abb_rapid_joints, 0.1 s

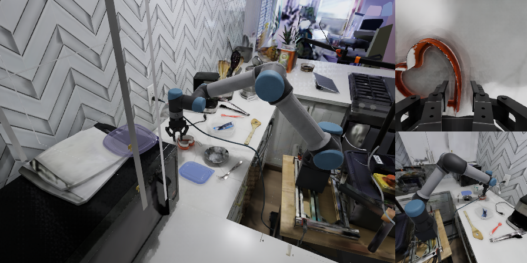R joints -175 -44 70 -116 -90 -120, 743 192 43, 0 0 -100, 82 57 -1, 26. Camera 159 1153 875, 35 -74 -57, -90 -43 0
MoveAbsJ [-175.5,-44.1,70.2,-115.8,-90.2,-120.3], vmax, fine, tool0;
g_MoveTo 26.1;

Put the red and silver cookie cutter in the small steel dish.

g_MoveTo 23.5;
